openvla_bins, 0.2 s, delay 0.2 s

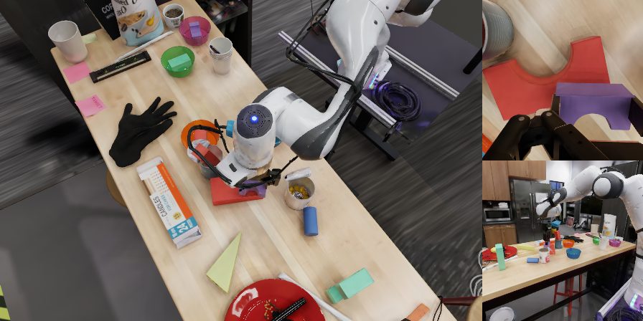R 33 65 962, 2 42 91, 99 12 -8, 68. Camera 976, 0 -45 -89

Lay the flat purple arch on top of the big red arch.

128 128 129 128 128 127 80
